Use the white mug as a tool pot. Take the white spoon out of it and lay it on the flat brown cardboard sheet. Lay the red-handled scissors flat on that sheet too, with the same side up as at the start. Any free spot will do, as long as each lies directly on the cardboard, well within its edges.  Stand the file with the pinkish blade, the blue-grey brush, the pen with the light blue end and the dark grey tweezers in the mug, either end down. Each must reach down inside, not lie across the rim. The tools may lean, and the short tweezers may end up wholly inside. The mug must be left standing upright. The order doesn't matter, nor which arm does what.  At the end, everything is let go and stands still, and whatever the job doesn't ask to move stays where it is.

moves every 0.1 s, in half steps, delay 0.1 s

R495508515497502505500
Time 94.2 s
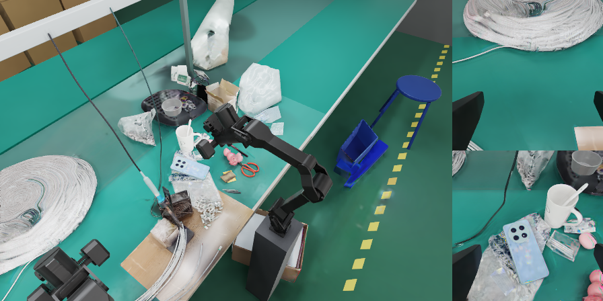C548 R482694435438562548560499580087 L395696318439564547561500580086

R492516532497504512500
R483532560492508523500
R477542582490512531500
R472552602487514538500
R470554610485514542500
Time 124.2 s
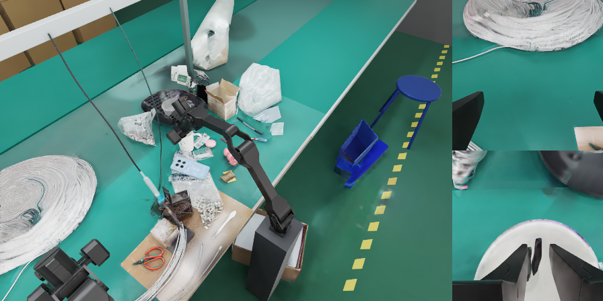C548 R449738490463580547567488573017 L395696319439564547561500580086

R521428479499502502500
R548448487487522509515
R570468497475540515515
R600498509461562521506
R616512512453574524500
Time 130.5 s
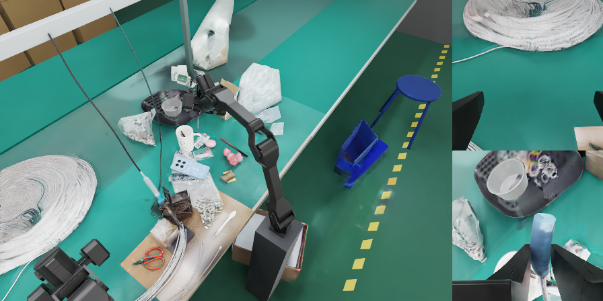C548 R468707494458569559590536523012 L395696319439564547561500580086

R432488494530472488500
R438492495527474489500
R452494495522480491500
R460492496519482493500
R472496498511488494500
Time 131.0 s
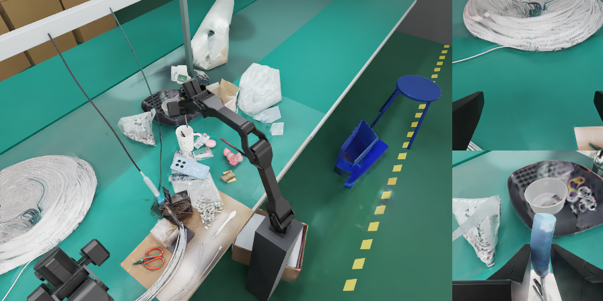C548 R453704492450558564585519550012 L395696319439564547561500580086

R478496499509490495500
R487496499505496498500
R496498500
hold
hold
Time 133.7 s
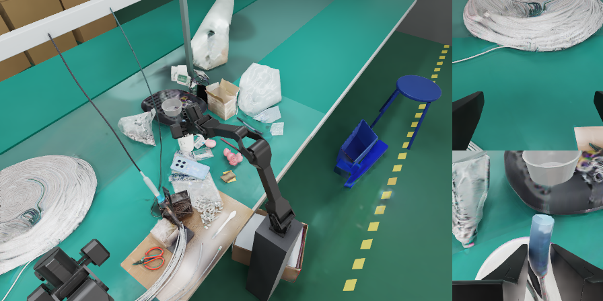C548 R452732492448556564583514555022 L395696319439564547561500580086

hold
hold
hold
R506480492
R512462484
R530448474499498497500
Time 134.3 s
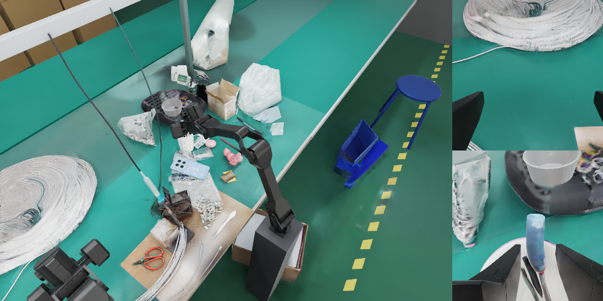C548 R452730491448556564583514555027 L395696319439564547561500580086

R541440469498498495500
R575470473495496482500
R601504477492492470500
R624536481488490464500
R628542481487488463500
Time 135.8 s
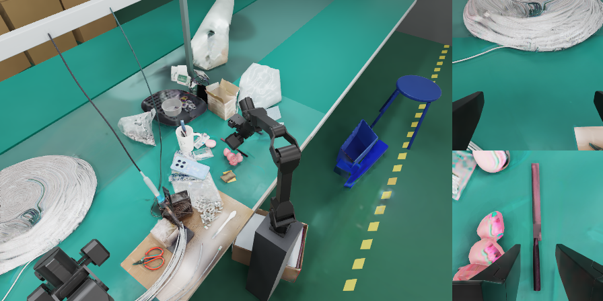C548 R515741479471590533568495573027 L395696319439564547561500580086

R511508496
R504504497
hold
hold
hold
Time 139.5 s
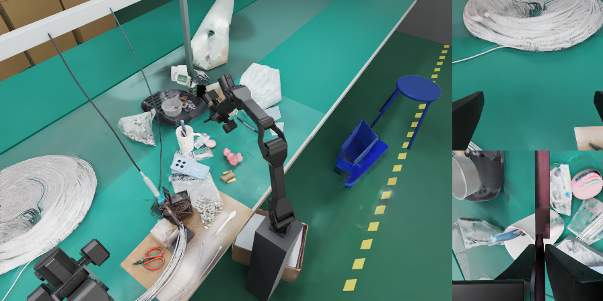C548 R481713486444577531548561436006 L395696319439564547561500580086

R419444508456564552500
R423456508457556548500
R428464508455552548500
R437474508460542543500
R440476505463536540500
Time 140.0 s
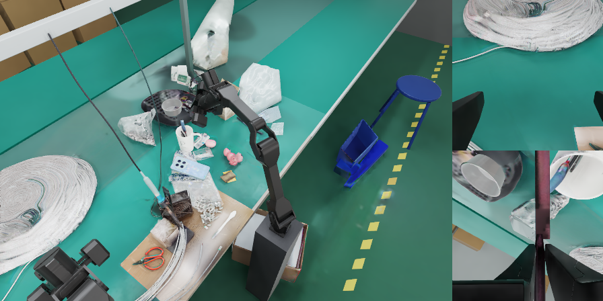C548 R461702488434565538483536408006 L395696319439564547561500580086

R446482506469530534500
R454484505473526529500
R463486504477520525500
R470490503482518520500
R479490503488512516500
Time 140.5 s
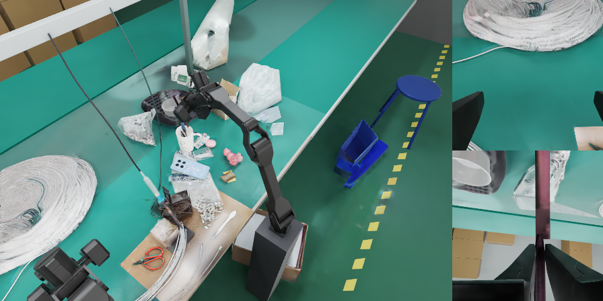C548 R449699489428556540455506411006 L395696319439564547561500580086

R484492501490508511500
R492496503496504505500
R496496500
hold
hold
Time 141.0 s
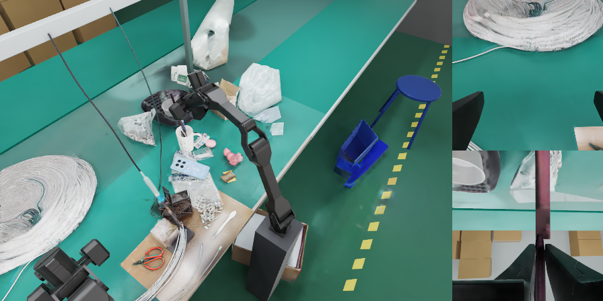C548 R446698489426554541450498413006 L395696319439564547561500580086

hold
R500518500
R499534497
R497558496496500498500
R497566496
R498566499
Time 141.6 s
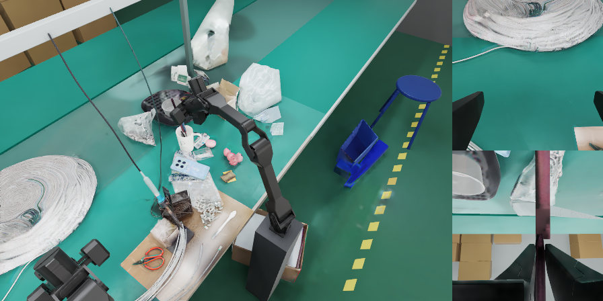C548 R446706489427555541450498413006 L395696319439564547561500580086

R497566496499500497500
R497550496
R499540497
R499536497
R498534499
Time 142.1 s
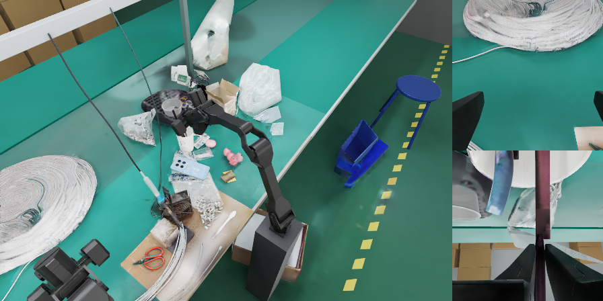C548 R445720488428556540450498413006 L395696319439564547561500580086

R500530500
R499526497
R499516497500500500514
R498508499500500500513
R500500500500500500509
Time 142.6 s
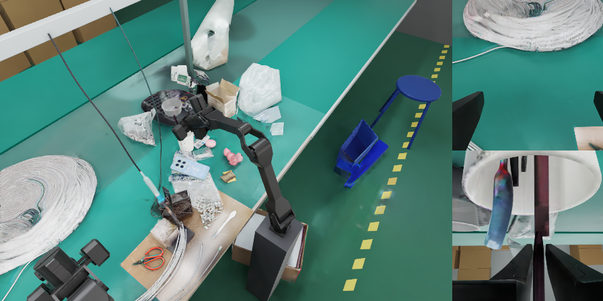C548 R445726487428556540450498413016 L395696319439564547561500580086

hold
hold
hold
hold
R509482495
R519462489
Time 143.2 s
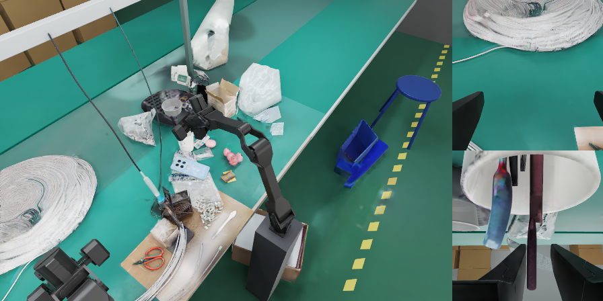C548 R446726487428556540450498413019 L395696319439564547561500580086

R535444488498502499507
R547438489499502497507
R578466508498506490500
R603498526497508483500
R620528541493512477500
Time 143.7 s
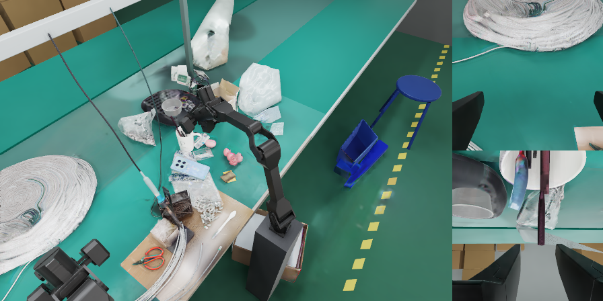C548 R458715487431559542448499415027 L395696319439564547561500580086

R622536546493512477500
R624538547493510477500
R626540551492510479500
R624544547490510480500
R624544547489510481500
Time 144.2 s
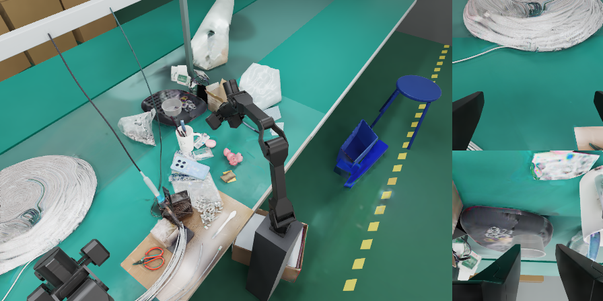C548 R489723498448574543441505420027 L395696319439564547561500580086

R620546546486508482500
R618546545486508482500
R607544541487508485500
R597542537488506488500
R582536532489504490500
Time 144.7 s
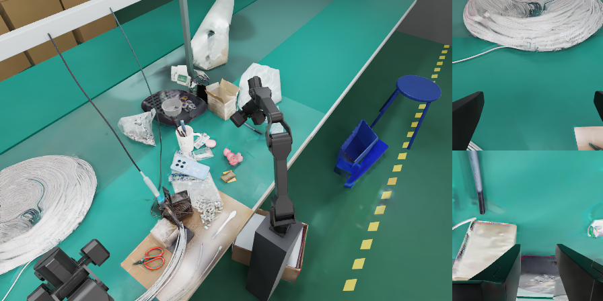C548 R518734509462585537436504423027 L395696319439564547561500580086

R575530529490504493500
R562526523492504494500
R549522519494502495500
R533516514
R524512509497502496500
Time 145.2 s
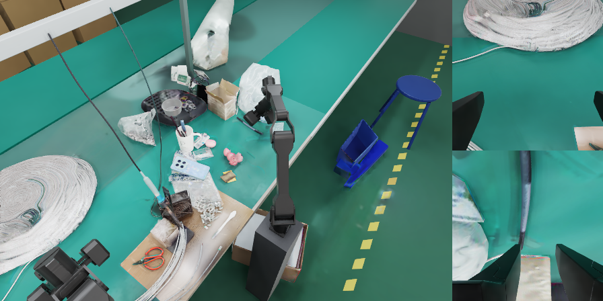C548 R534741515467589532434502425027 L395696319439564547561500580086

R514506504
R504500502
hold
hold
R500518500498500499500
R502534501496500500500
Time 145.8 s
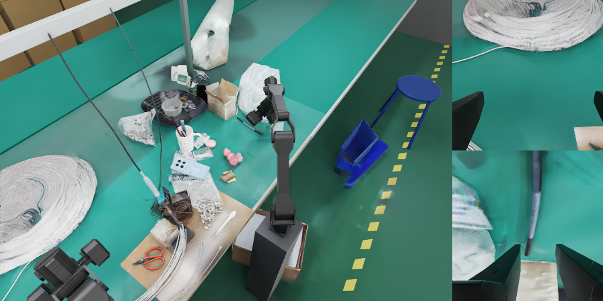C548 R536743516469590531433502425027 L395696319439564547561500580086

R499554502494500499500
R499564502494500499500
R497556501
R498542499496500500500
R500532500
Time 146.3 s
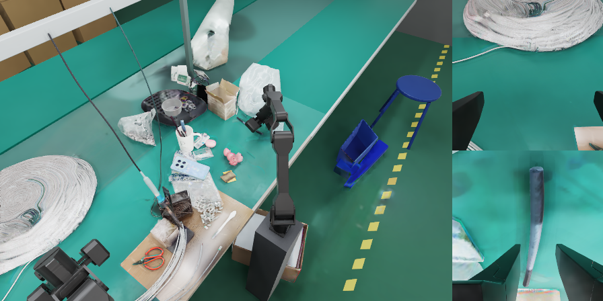C548 R536755516469591527434499425027 L395696319439564547561500580086

R499530502
R499528502
R500524500
R502512501500502500494
R500506500500500500494
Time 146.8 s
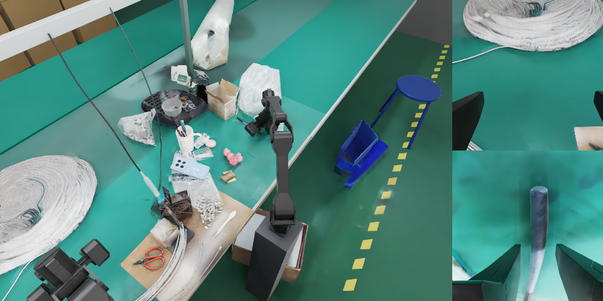C548 R536762516469591526434499425024 L395696319439564547561500580086

R500504500500500500488
R500502500500500500489
R499480497500500500492
R499458497498500499494
R492422498504492495494
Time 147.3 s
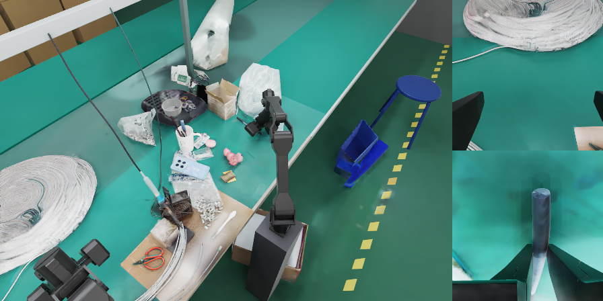C548 R536760516469591526433498426009 L395696319439564547561500580086

R485400495510484494495
R454404485526454481495
R430418476538430471504
R412424472547412462500
R410424471547408460500
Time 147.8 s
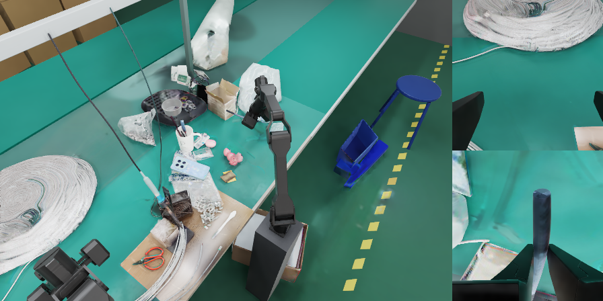C548 R525739513471590532466522409009 L395696319439564547561500580086

R407422472550408459500
R405422471552410460500
R403426467554412457500
R402426469554412455500
R396426467556414456500
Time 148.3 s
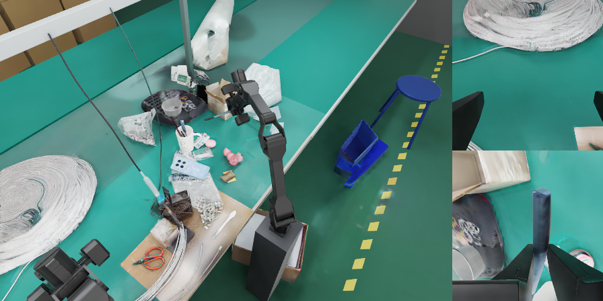C548 R501720506468583546549556433009 L395696319439564547561500580086

R398426467556416456500
R400436468556422456500
R400444468555426458500
R405456471551434462500
R411464473549442466500
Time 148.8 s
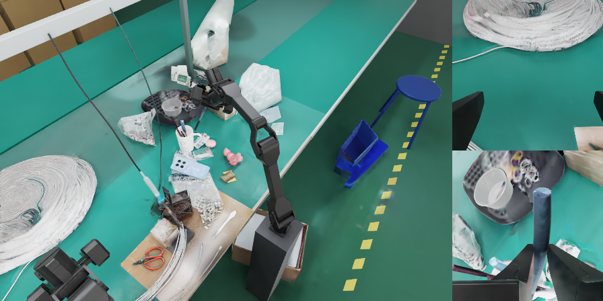C548 R476705498459571556590542512009 L395696319439564547561500580086

R419472475545452470500
R425480476540456470500
R436482481536462475500
R443484484532466480500
R454486485526474483500
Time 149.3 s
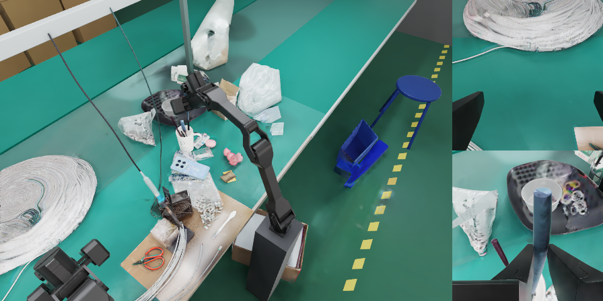C548 R457699492450562561581508558008 L395696319439564547561500580086

R463490489520478485500
R475492493516484490500
R480494495512488493500
R490498498506496496500
R496498498
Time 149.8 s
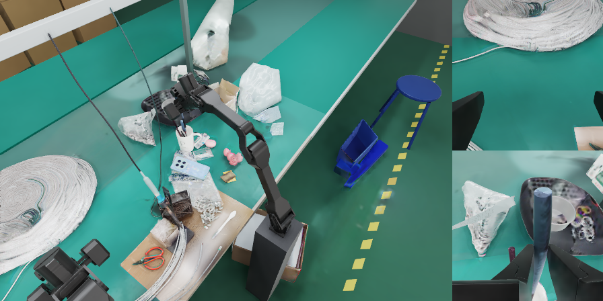C548 R449697490446558561571492570008 L395696319439564547561500580086

hold
hold
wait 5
R502516501
R503536499
R501556498
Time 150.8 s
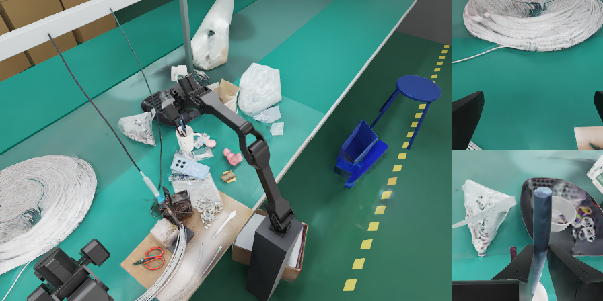C548 R449699489446558561571491570008 L395696319439564547561500580086

R502566496
R504566497
R502564496
R502552496
R501540498
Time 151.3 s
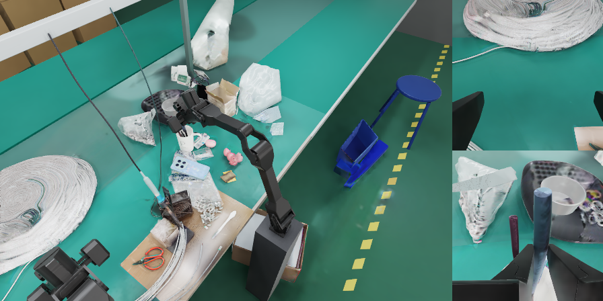C548 R450715489446558561571491570008 L395696319439564547561500580086

R500532496
R501530498
R501530498
R503526499
R501516498500500500514
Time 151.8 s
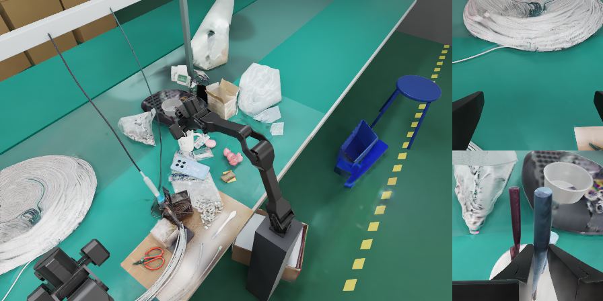C548 R451723488446558562571491570008 L395696319439564547561500580086

R500506500500500500512
R498500499500500500507
R500498500
hold
hold
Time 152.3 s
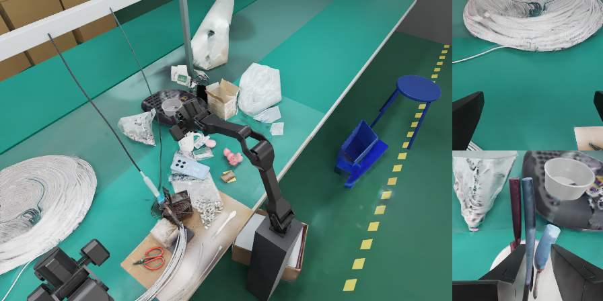C548 R451725488446558562571491570019 L395696319439564547561500580086

hold
R505486494
R512466488
R517448477
R524438472
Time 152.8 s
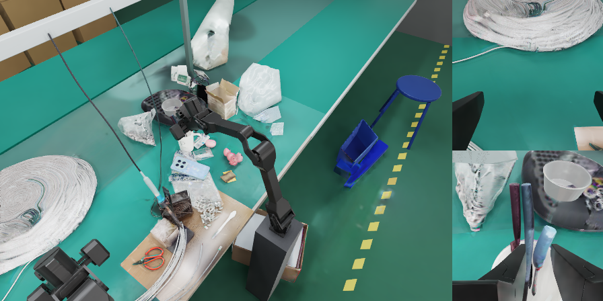C548 R452720486446558561571491570019 L395696319439564547561500580086

R535440463500498500540
R543446456500500500540
R544460454498500499540
R542472453498500499530
R536482462500500500517
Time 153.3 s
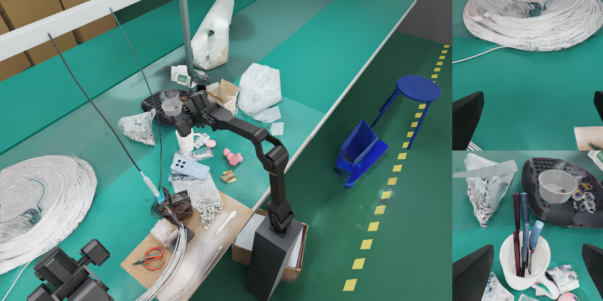C548 R461707477446558561571491570075 L395696319439564547561500580086

R531484468
R522488477
R515490483
R507498490
R504498497
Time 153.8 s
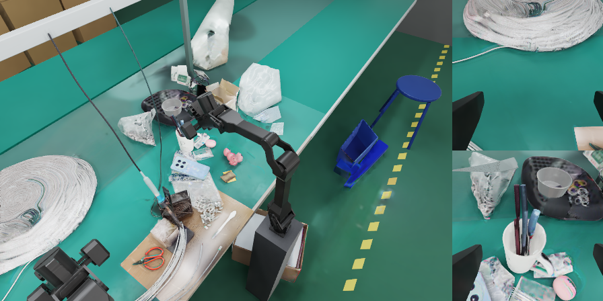C548 R467703470446558561571491570086 L395696319439564547561500580086

hold
hold
hold
hold
hold
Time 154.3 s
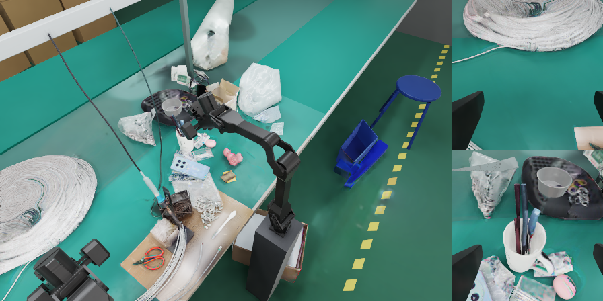C548 R468703470446558561571491570086 L395696319439564547561500580086

hold
hold
hold
hold
hold
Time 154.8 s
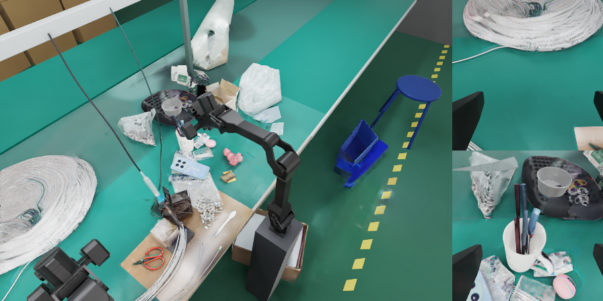C548 R468703470446558561571491570086 L395696319439564547561500580086

hold
hold
hold
hold
hold
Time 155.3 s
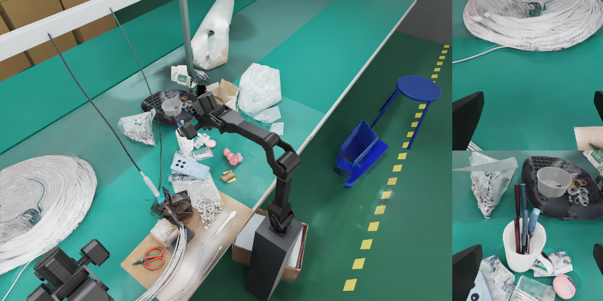C548 R468703470446558561571491570086 L395696319439564547561500580086

done
